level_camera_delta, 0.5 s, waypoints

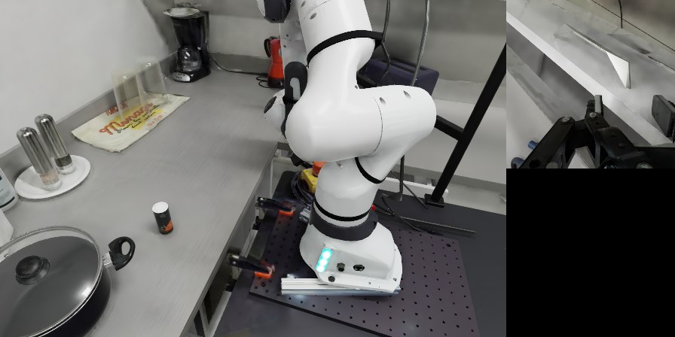R 282 713 914, 67 74 -3, -74 67 -5, 51. Camera 682, 0 62 79, 100 0 0

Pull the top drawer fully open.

R449503521468440506490
